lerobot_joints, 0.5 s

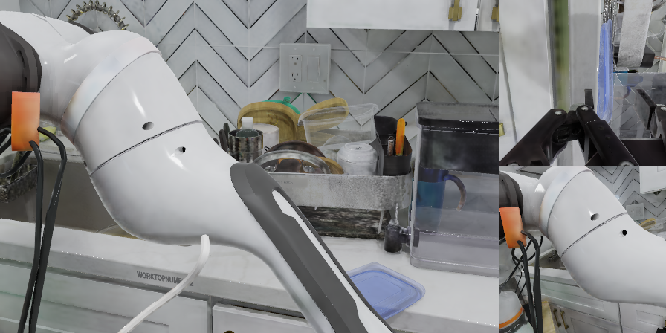R joints -47 44 -10 -104 91 82 -58, 545 -321 9, 77 64 -1, 1 0 100, 44. Camera 76 -760 442, 53 79 -32, 83 -56 0
{"j1.pos": -47.1, "j2.pos": 43.9, "j3.pos": -10.0, "j4.pos": -103.8, "j5.pos": 91.0, "j6.pos": 81.5, "j7.pos": -58.3, "grip.pos": 51}

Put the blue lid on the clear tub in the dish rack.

{"j1.pos": -47.0, "j2.pos": 45.3, "j3.pos": -9.4, "j4.pos": -102.1, "j5.pos": 91.0, "j6.pos": 81.1, "j7.pos": -57.9, "grip.pos": 50}
